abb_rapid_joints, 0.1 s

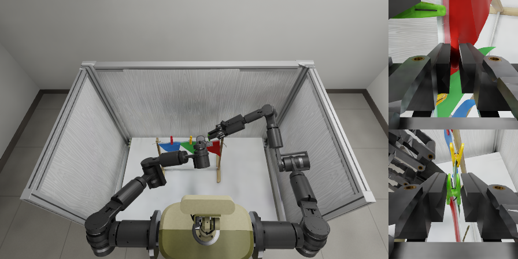R joints -22 84 75 -42 74 101 -60, 537 -47 499, -9 82 -57, 98 -4 -21, 15. L joints -151 -116 161 -80 -22 108 1, 505 -3 450, 52 -6 -85, -85 -15 -50, 8. Camera -124 26 1543, 56 2 -83, 1 -100 -1
T_ROB_R: MoveAbsJ [-22.4,84.2,74.8,-42.3,73.7,100.5,-60.1], vmax, fine, tool0;
T_ROB_R: g_MoveTo 15.0;
T_ROB_L: MoveAbsJ [-150.5,-115.6,160.9,-79.5,-22.2,107.9,1.1], vmax, fine, tool0;
T_ROB_L: g_MoveTo 8.3;

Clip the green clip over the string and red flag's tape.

T_ROB_R: MoveAbsJ [-22.9,84.1,74.6,-43.3,73.7,100.2,-59.7], vmax, fine, tool0;
T_ROB_R: g_MoveTo 14.1;
T_ROB_L: g_MoveTo 0.0;
